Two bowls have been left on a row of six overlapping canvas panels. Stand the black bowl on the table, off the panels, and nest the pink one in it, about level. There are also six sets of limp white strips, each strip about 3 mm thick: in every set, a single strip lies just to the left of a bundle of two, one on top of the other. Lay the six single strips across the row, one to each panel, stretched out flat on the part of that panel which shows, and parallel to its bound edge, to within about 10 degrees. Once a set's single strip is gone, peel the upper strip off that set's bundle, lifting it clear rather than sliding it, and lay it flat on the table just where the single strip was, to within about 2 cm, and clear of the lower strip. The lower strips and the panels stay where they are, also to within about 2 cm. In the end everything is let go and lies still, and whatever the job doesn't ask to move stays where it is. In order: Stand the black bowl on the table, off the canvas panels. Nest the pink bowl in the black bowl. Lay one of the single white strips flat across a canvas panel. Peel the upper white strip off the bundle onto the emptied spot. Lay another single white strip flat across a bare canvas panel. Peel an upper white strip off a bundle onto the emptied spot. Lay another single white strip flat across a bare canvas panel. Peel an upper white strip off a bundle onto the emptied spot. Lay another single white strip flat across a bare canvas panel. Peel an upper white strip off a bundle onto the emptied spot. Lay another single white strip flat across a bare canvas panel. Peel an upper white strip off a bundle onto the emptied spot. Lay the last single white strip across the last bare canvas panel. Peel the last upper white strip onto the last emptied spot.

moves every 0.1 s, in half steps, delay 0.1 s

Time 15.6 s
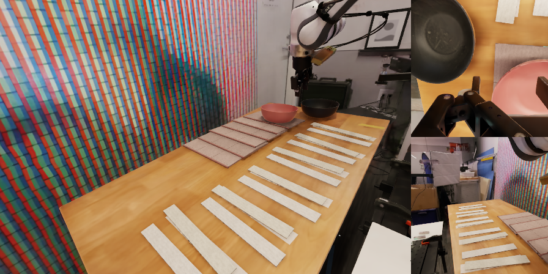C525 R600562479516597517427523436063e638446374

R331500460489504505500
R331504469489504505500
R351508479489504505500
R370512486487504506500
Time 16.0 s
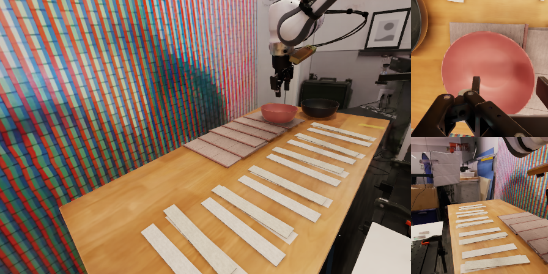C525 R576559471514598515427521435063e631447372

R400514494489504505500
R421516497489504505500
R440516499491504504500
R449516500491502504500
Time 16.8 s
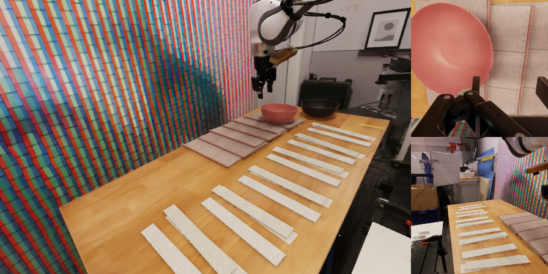C525 R559559468512598514426518435063e625452375

R484514499492502502500
R484514499492502502500
R485512501492502502500
R488508503
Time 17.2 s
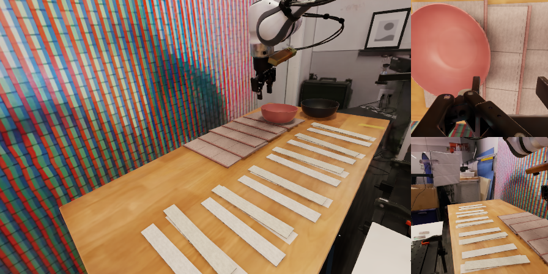C525 R558560468512599511425517436063e624453376

R491504504
R497500504
hold
R502496499
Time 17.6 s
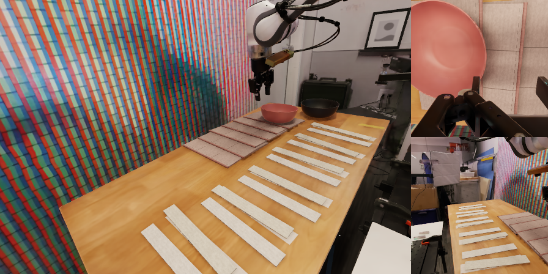C525 R556561468512599509424515436063e623456377

R504496498
R504498498
R505498497
R505498497
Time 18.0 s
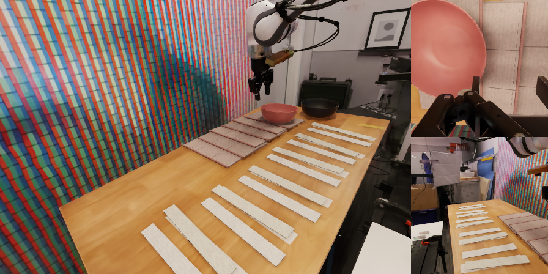C525 R556561469512599509425515436063e623456377

R504498498
R504498498
R503498496
R503498496
R503498496
R503498496
R503498496
R503498496
R503498496
R513510500
R526524503
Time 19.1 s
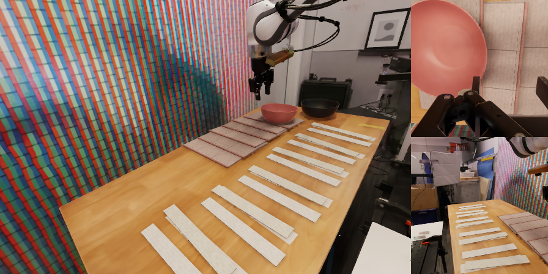C525 R557561468512599509425515435063e624456378

R536548510
R536566516
R529572520
R519576522
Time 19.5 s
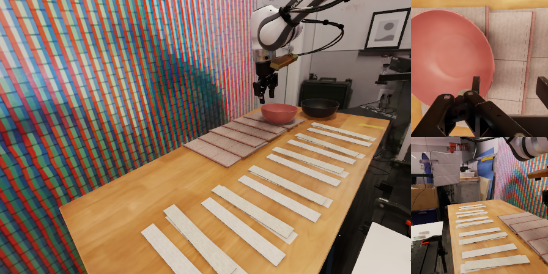C525 R562566468512599507425514436063e625456378

R508570523505498502500
R501564522505498502500
R498554523505498502500
R496546524507498501500
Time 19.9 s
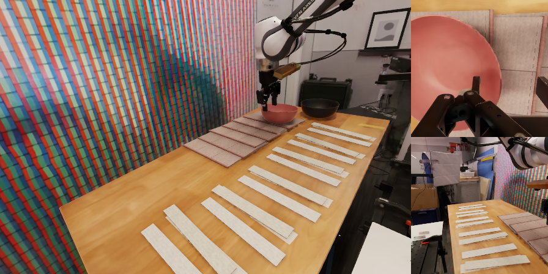C525 R565576468511599506424513436063e625458381

R496538524507498501500
R496536524507498501500
R498528523506498499500
R497522521506498499500
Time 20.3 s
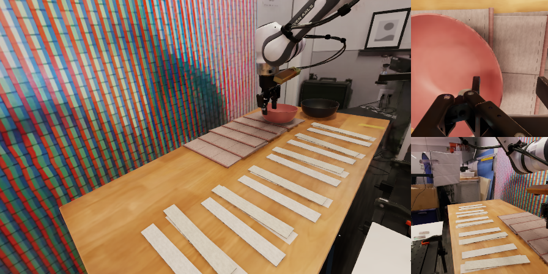C525 R565579469511599506424512436063e625459382

R495518522506498499500
R495514522506498499500
R495514522506498499500
R495514522506498499500
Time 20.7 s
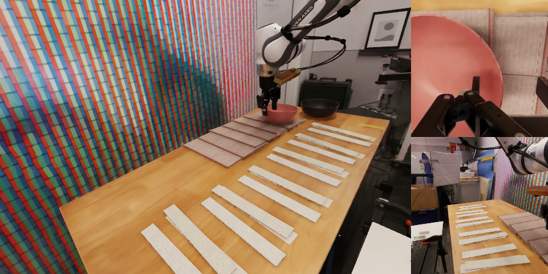C525 R565580469511599506424512436063e624460382

R494514520506498499500
R494512516
R494506511
R494500507
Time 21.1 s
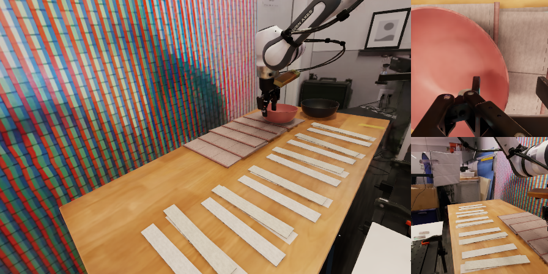C525 R565582471511599509425514435063e624461383

R495496504
R498496501
hold
R503500496
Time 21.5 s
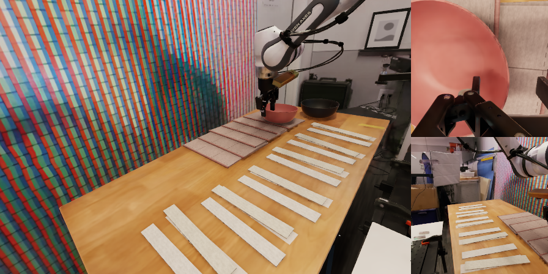C525 R564581472511599510426514435063e623461383

R503500496
R503500496
R503500496
R503500496
R503500496
R503500496
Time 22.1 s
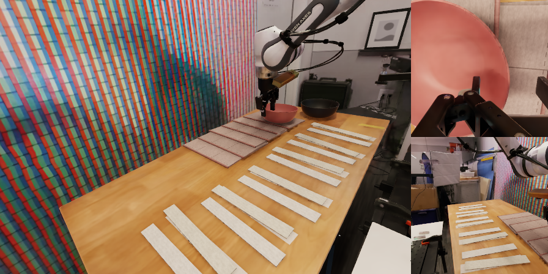C525 R564581472511599510425514435063e623461383

R503500496
hold
hold
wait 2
R499498498500500500460
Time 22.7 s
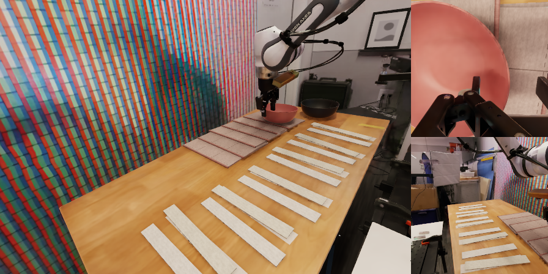C525 R564581472511599509425514435063e623461383

R499498498500500500460
R499498498500500500460
R499496498500500500460
R500496500500500500460
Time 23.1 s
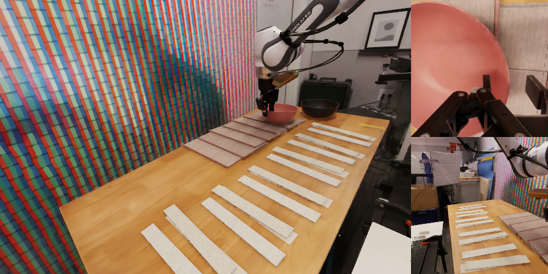C525 R564581472511599509425515435037e623461383

R502496499500500500468
R502496499500500500477
R502496499500500500486
R502496499500500500495
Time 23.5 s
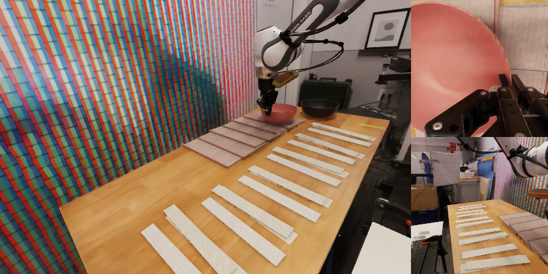C525 R564581472511599509425515435004e623461383

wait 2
R499478498
R499460498
R504418500
R510384502
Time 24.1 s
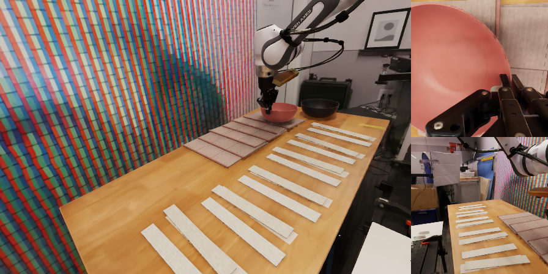C525 R564579472512599510425515436004e624460382

R556384511500498500497
R601400521500498500497
R646438529500496500497
R674472531499496498497
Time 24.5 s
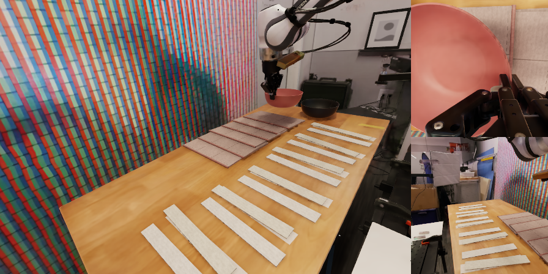C525 R575561476514598512424519437004e629453378

R684490529499494498497
R677496530503494501497
R667502530505492502497
R658506530505492502497
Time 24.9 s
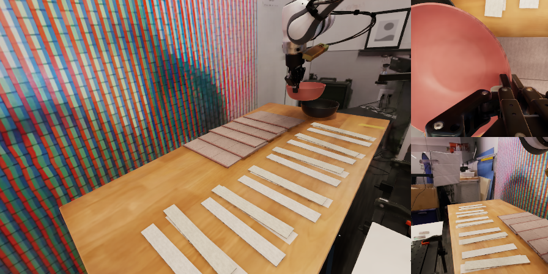C525 R604560483518598512424521438004e638448376

R618532522505492502497
R582558515504492503497
R537572507504492503497
R509578505504492503497
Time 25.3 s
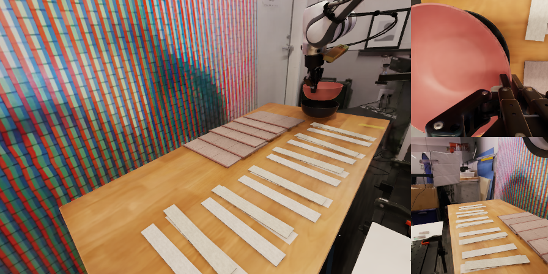C525 R621566485518598512424522439004e643447377

R495572509504492503497
R493562512504492503497
R496548515504494503497
R496538515505496502497
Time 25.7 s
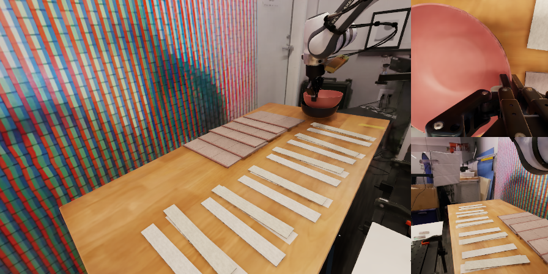C525 R621575484517598512425521437004e643450380

R497530517505496502497
R497526517505496502497
R496520515
R496516515
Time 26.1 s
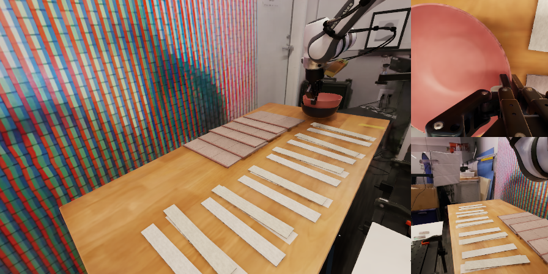C525 R621578484517598512426521437004e642451381

R495512513
R496510515
R497510512
R499508507
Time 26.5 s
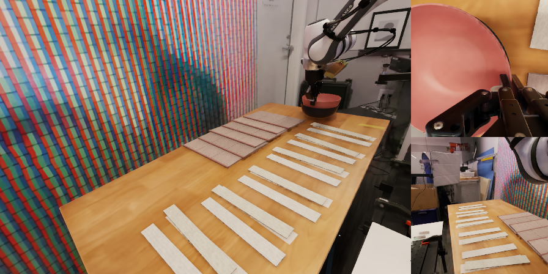C525 R621579485516598514426521436004e642452382

R498504505
hold
R499496503
R499496503
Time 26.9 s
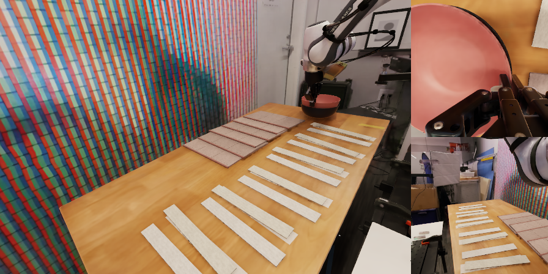C525 R620580486516598514426522436004e642452382

R501496502
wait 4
R502498499499500498540
R502498499499500498540
R497480495497500499540
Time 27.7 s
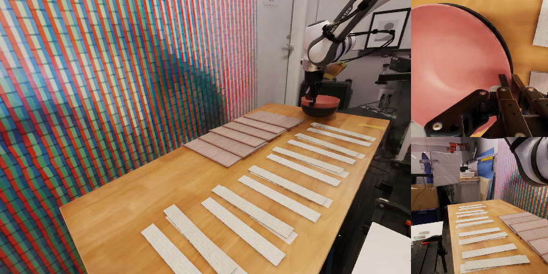C525 R620579486516598515426522436015e642452382

R494462492497500499534
R492440464495502503526
R490420436492502506517
R496454383486504513509
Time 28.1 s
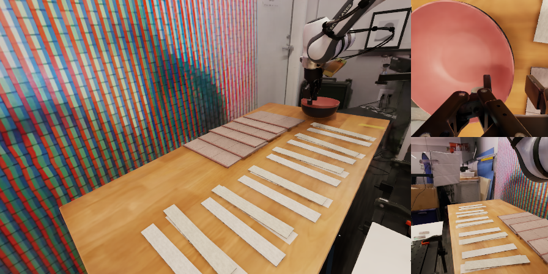C525 R620575487517597515426522436044e642450380

R503494337483506519500
R515534305481506520500
R523556295482506522500
R524558306487506519500
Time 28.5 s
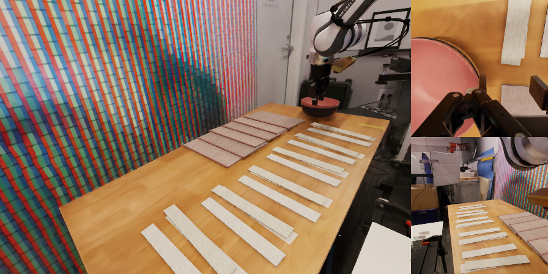C525 R619574469511599507423513437049e644443372

R522552315491504518500
R517546348495502513500
R514542374500502509500
R509540412501502506500
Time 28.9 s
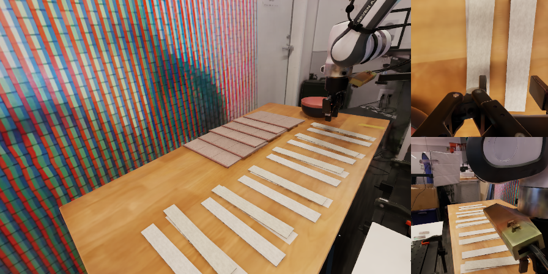C525 R623586444504600501421504438049e647439366

R505540440
R501534464
R500534480
R498532490
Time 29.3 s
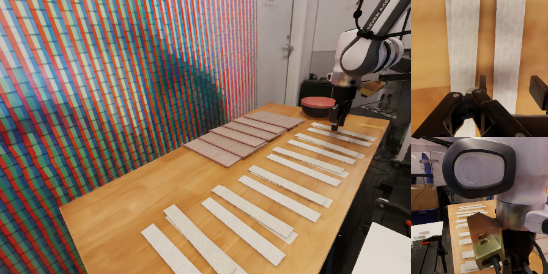C525 R623591437503600501422503438049e647439366

R498532492
R499524494
R500516496
R499510498
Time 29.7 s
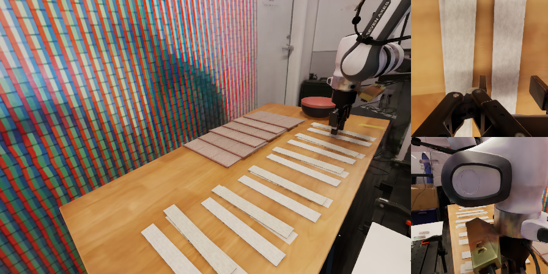C525 R623594436502600500422502438049e647440368

R499506498
R499504498
R500502496
R501502497
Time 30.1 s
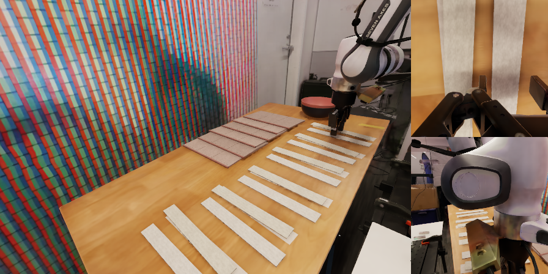C525 R623595436502600501421502439049e646440368

hold
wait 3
R503504501
R503510501
R503514501
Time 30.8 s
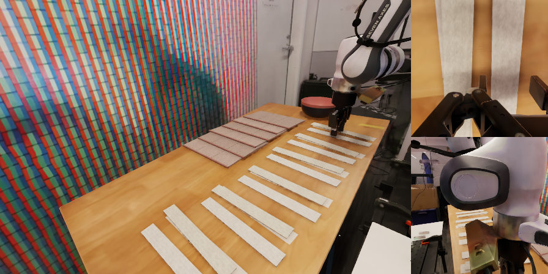C525 R623595436502600501421502439049e646440369

R503516501
R501516502
R501516502
R499514503
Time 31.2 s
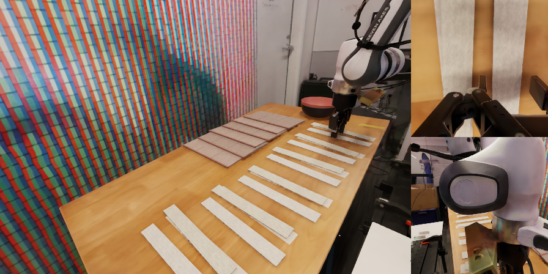C525 R624597436502600501421502439049e646441370

R499512503
R498508505
R498504505
R498502505
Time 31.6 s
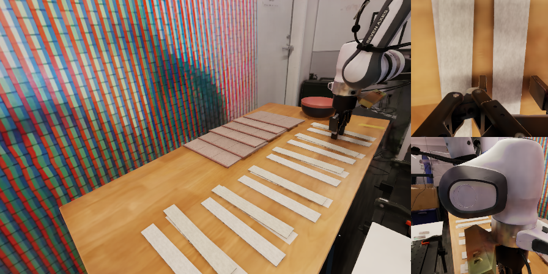C525 R624599436502600501421502439049e646442371

R498500505
R498500505
R498500505
R498500505
R498502505
R497502504
hold
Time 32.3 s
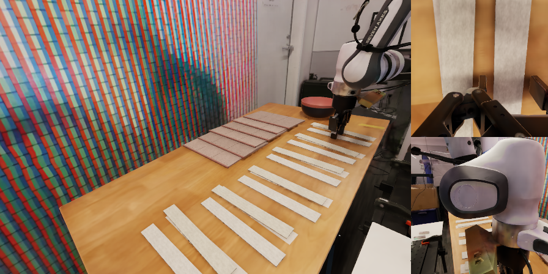C525 R624599436502600501421502439049e646442371

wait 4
R501502497
R501504497
R501504497
R501504497
R501504497
R501504497
R501504497
R501504497
R501504497
R501504497
R501502497500500500460
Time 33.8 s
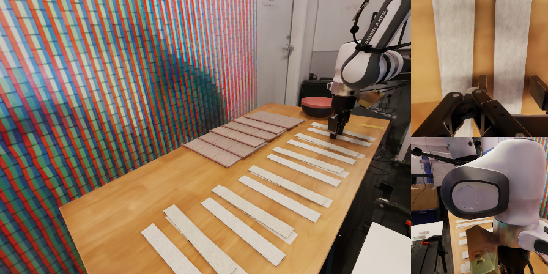C525 R623599437502600501421502439049e646442371

R501500497500500500460
R503498496500500500460
R505494491500500500463
R507490490497500499468e502502504
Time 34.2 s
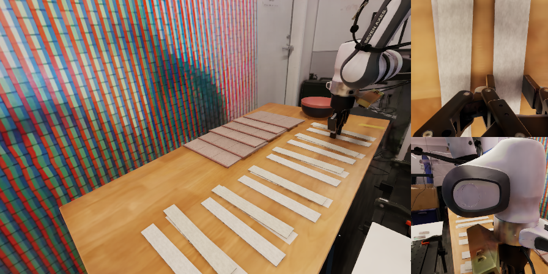C525 R622598437502600502421503439033e646442371

R507490490498500501468e504502503
R507490490498500501468e502502504
R507490490e502502504
R507490490e502502504
R507490490e502502504
R507490490e502502504
R506490489e501502502
R504490489e501502502
R500490491e499502503
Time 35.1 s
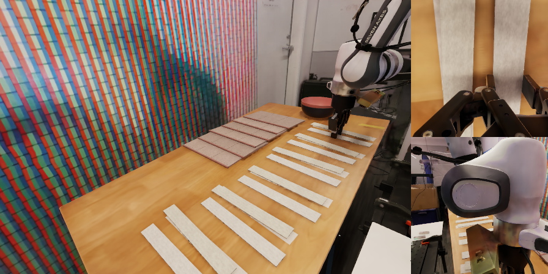C525 R623598437502600501420502440033e646442371

R498492492e498504505
R498494496e497506508
Re496508511
Re496510515
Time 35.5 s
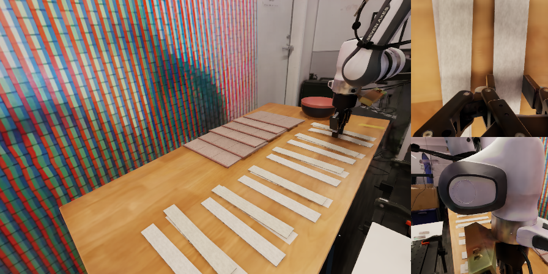C525 R623597435501600501421502439033e646441369

Re495512518
Re495512518
Re495512518
Re495512518
Re495512518
Re495512518
Re495512518
Re495512518
Re495512518
R498484501
R498464501
R499424503
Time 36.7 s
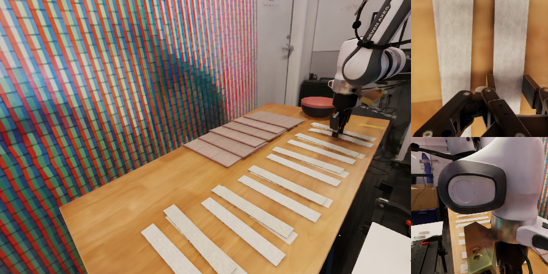C525 R623596435501600501421502439033e647440367

R501386502
R493348512
R486324518
R452354553
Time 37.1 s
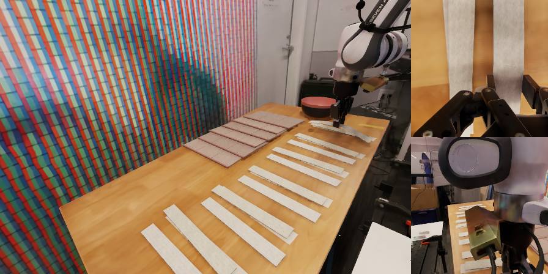C525 R622580437502600500421501439033e648435359

R423394585
R397448615499498503490
R381488633
R373514648493500503490
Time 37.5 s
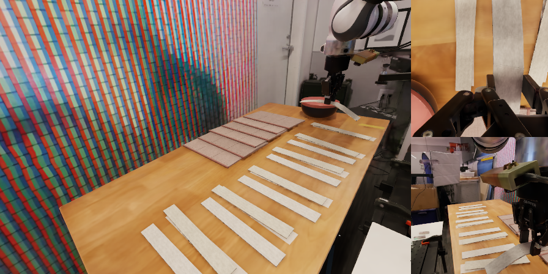C525 R611563449501600502423502437033e647434356

R371528658493500503490
R371532662493500503490
R372532666495502503490
R381532660496502500490
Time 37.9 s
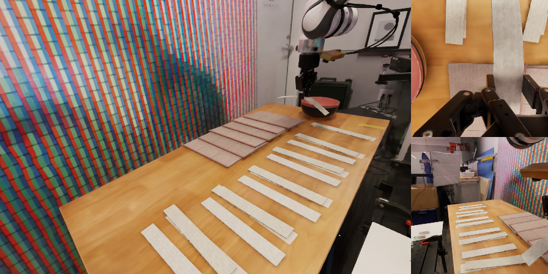C525 R596563465497600500424498435033e643442370

R384534654496502500490
R405556631
R422576612
R450596581
